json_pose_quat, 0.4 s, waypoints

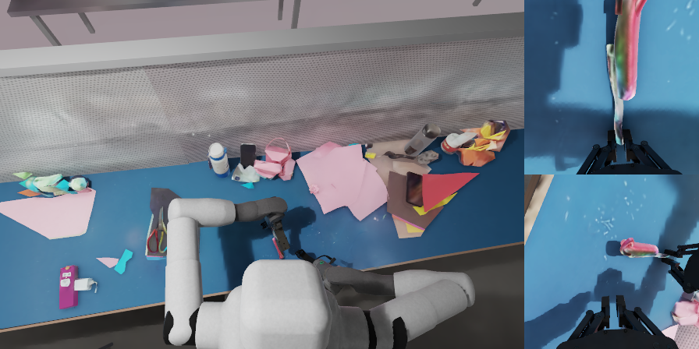R 233 -104 50, 43 39 -82, 57 58 58, 9. L 357 9 12, 0 0 -100, -43 90 0, 9. Camera 56 57 1256, 40 0 -92, 2 -100 1
{"right": {"position": [0.233, -0.104, 0.050], "rotation": [0.131, 0.366, 0.880, 0.274], "gripper": 0.009}, "left": {"position": [0.357, 0.009, 0.012], "rotation": [0.000, -0.222, 0.975, 0.000], "gripper": 0.009}}

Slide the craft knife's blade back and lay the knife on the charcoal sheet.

{"right": {"position": [0.227, -0.098, 0.047], "rotation": [0.130, 0.377, 0.872, 0.283], "gripper": 0.001}, "left": {"position": [0.365, 0.011, 0.012], "rotation": [0.001, -0.262, 0.965, 0.001], "gripper": 0.000}}
